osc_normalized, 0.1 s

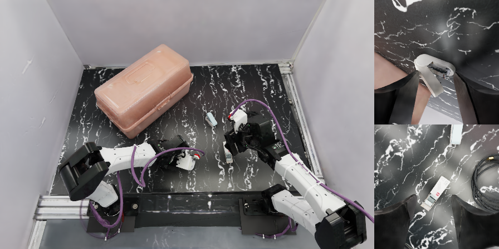R 235 -164 125, 57 49 -65, 65 -76 -1, 60. L 222 115 31, 43 -9 -90, -87 23 -44, 57. Camera -167 12 953, 50 1 -87, 0 -100 0

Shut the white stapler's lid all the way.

[0.000, 0.000, 0.000, 0.000, 0.000, 0.000, -0.32, -0.004, 0.000, -0.001, -0.001, 0.001, 0.004, -0.07]
